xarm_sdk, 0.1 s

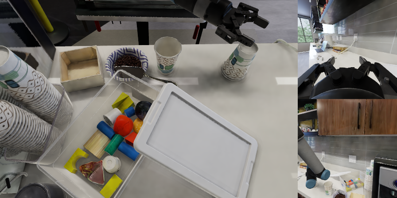R 441 323 183, 64 77 -4, 77 -64 1, 85. Camera 848 20 579, -45 -1 -89, 0 100 -1
arm.set_servo_cartesian([440.6, 323.3, 182.8, 170.0, -87.7, 60.0])
arm.set_gripper_position(849)

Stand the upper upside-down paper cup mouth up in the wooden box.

arm.set_servo_cartesian([438.4, 322.7, 160.2, 183.1, -87.4, 46.9])
arm.set_gripper_position(850)
